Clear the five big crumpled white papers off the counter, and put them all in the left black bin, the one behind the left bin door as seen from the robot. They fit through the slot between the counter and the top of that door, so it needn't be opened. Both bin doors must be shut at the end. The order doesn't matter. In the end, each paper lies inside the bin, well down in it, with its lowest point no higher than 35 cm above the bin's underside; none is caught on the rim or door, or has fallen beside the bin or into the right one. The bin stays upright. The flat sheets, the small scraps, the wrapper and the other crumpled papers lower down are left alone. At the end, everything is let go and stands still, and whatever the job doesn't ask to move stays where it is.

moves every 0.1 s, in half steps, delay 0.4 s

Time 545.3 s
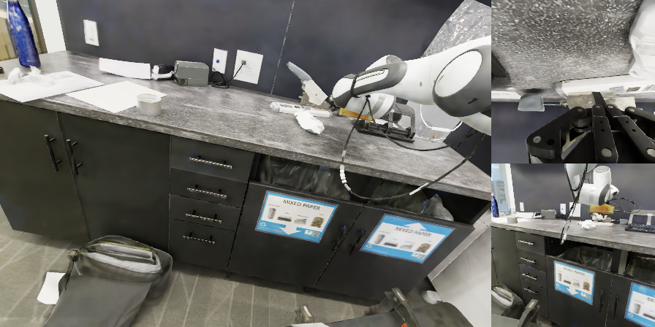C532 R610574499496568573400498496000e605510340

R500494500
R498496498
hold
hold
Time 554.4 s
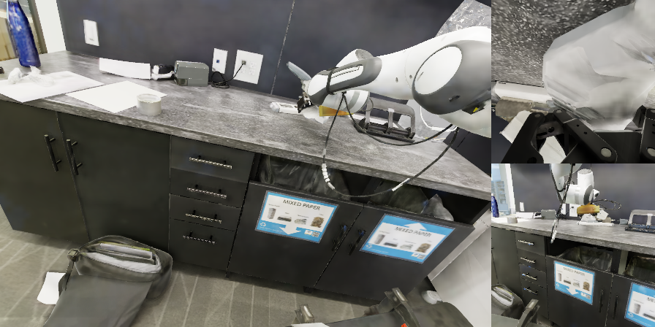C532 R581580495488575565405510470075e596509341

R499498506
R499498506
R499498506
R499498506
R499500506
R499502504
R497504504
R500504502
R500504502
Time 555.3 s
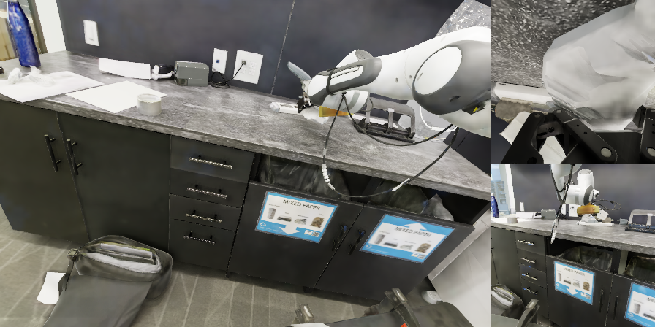C532 R582579496488575565405510470075e596509341

hold
hold
hold
hold
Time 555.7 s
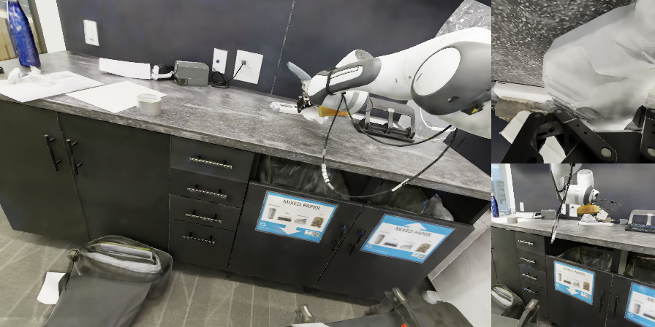C532 R581579496488575565405510470075e596510341

hold
hold
R503502482494484499490
R506502467488470498490
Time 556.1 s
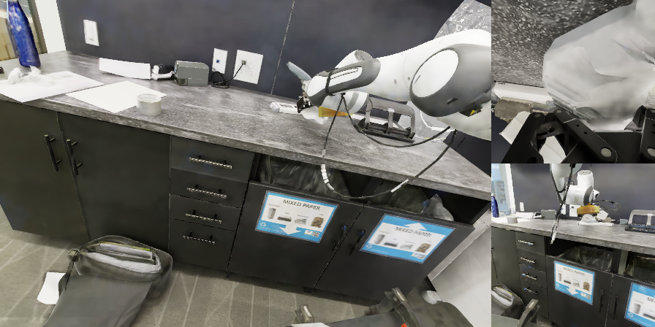C532 R581580496488575565405510471075e596510341

R507498450486456499490
R509488441484448501490
R504484432486444501490
R497480424486442501490
R491478417487440502490
R489478415487438502490
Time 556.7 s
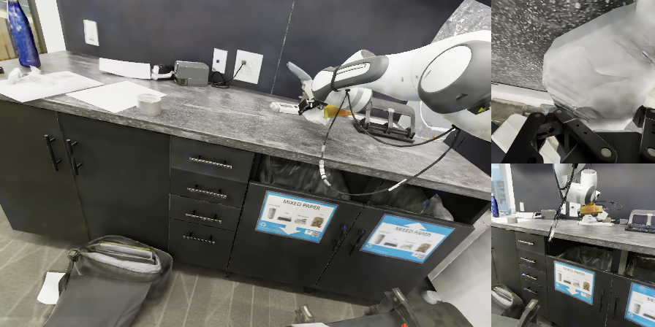C532 R582581494481578560410510458075e600510341

R490478411489438504490
R494478411493438505490
R496478412495440505490
R496478412497440506490
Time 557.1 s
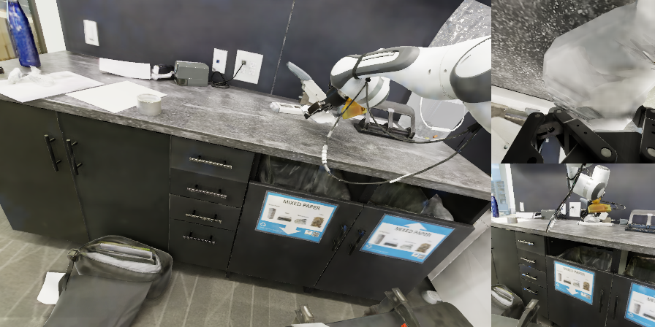C532 R585581485464582545427505432075e609507339

R495480414499440506490
R495480414501440506490
R497480416503440507490
R498478418503440509490
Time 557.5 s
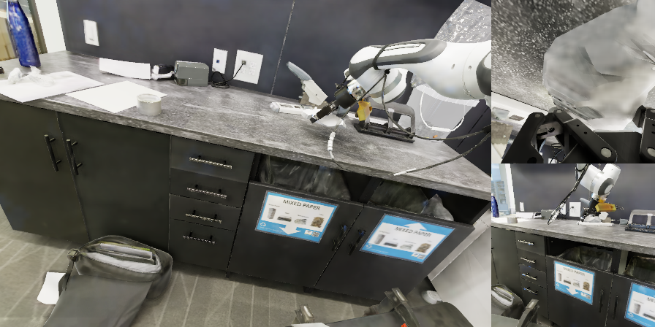C532 R586580474451583528450500414075e616506337

R500478421504442509490
R501478425506442511490
R503486427506442511490
R505494428508442512490
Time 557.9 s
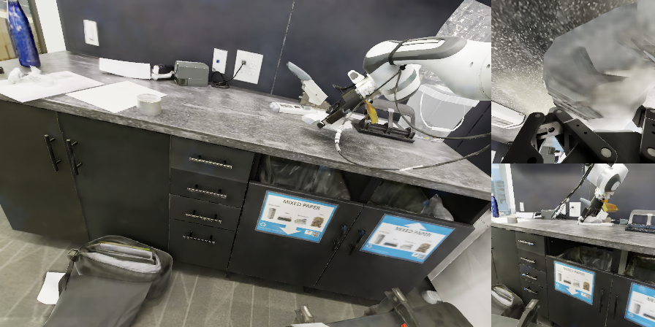C532 R586580463444582513474498404075e620505336

R506498430508444514490
R508498432508444512490
R512494433508444512490
R514488435508444512490
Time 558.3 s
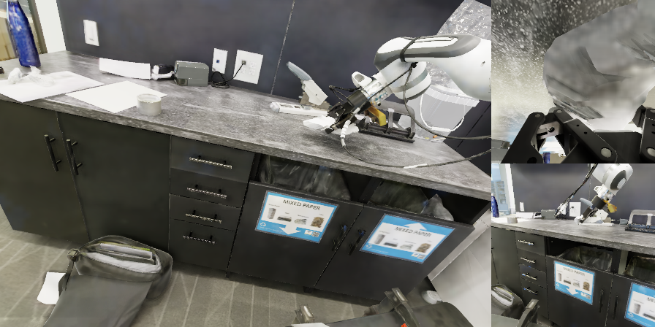C532 R587579451439579496503497400075e622506335

R512506453507458507490
R509526473507470505490
R504538491506484501490
R500542498504490499490
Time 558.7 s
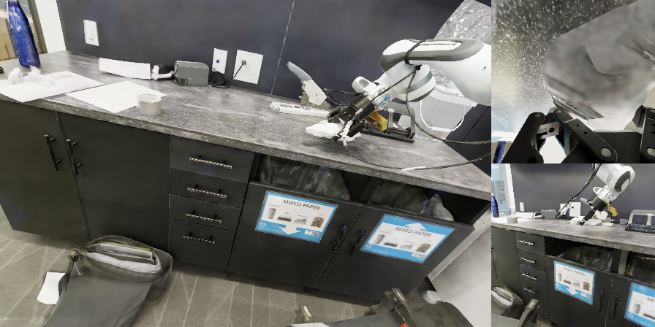C532 R588580439437574478534501406075e623509335

R502534502504494499490
R505528507505496497490
R506520509505498495490
R508518510505498495490
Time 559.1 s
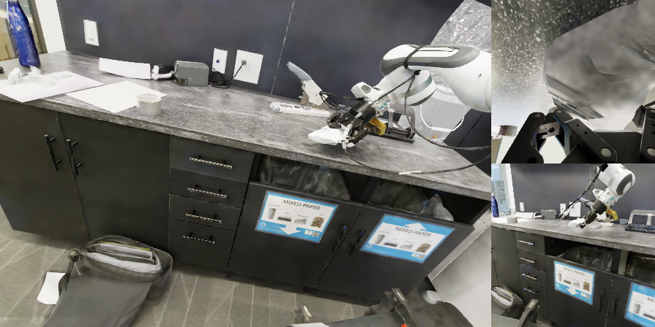C532 R588584434437572472544503410075e622513336

R506512511507498493514
R506506511507498493514
R506502511507498493514
R506500509505498493508
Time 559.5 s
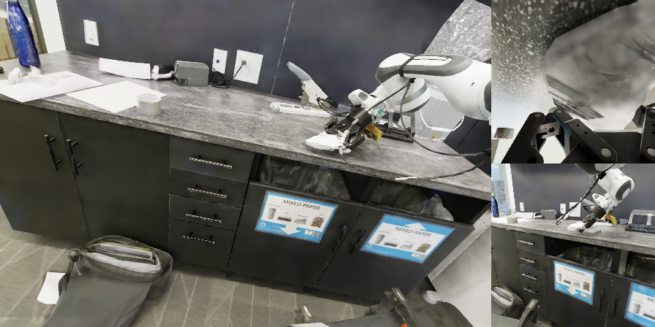C532 R588589434437571471545503411075e622516337

R506500509505498493500
R507500507505498493500
R505498507505498495500
R503494505
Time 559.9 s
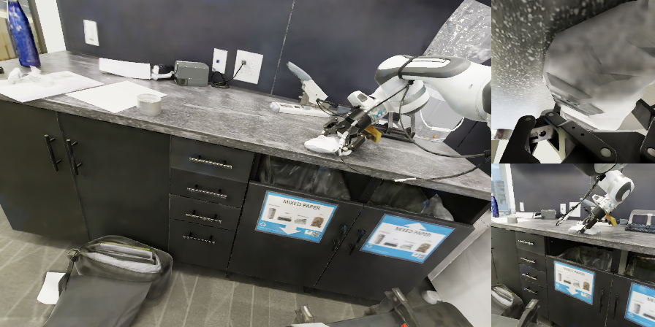C532 R588589434436572471545503411088e622516337

R502492500
R502492498
R502494498
R502480498
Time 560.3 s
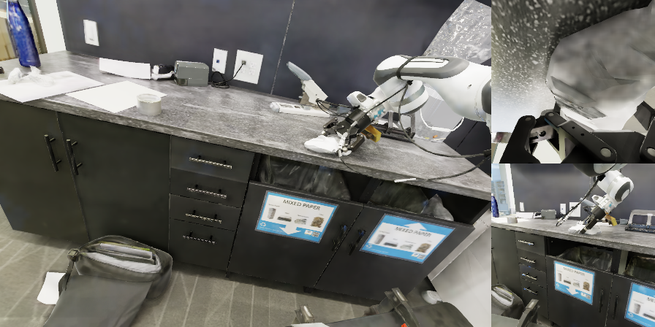C532 R589590435438573472545504411088e622516337

R504466499
R506436499
R511408498
R511388498
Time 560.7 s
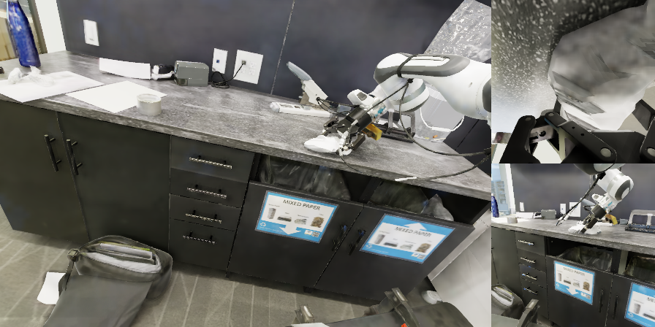C532 R589589436439574473545505411088e622515337

R510380500
R502414500495502505500e467514514
R496450501495504505500e473522513
R490484500493504505500
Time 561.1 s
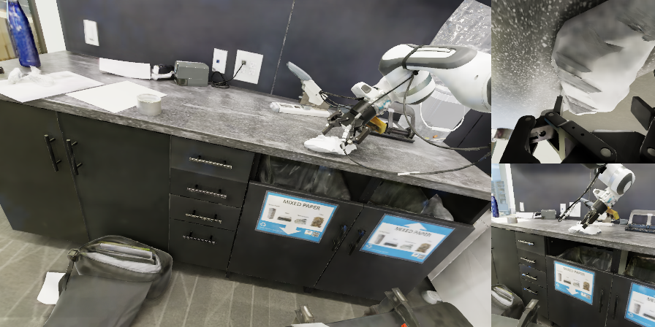C532 R591579436440576473547506412088e621512337

R491502496493504507500
R492506497493504507500e493526507
R496508497493506505500
R496506499495506505500e497518504
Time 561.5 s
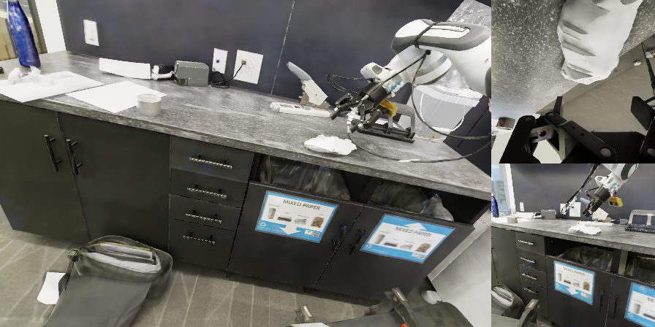C532 R592567437441576473548506412088e618511337

R496502501497504506500
R496496499
R500494500
R500496500
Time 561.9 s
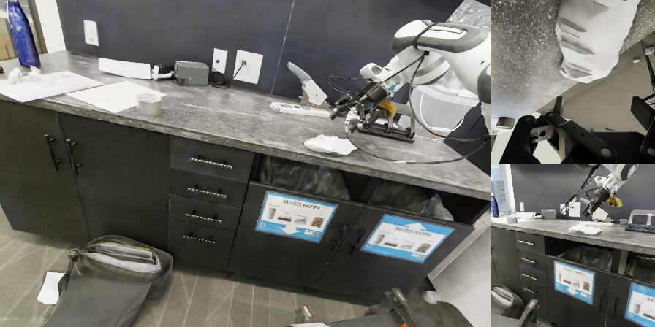C532 R592568436441575472547504412088e617512338

hold
hold
hold
hold
